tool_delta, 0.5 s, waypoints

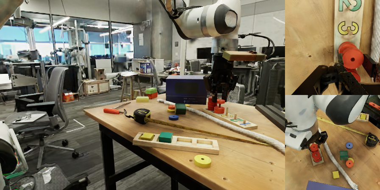R 289 167 670, -1 100 -1, -96 -1 -28, 36. Camera 233, 0 21 98, 100 2 0

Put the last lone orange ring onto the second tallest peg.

R498496505501499500464
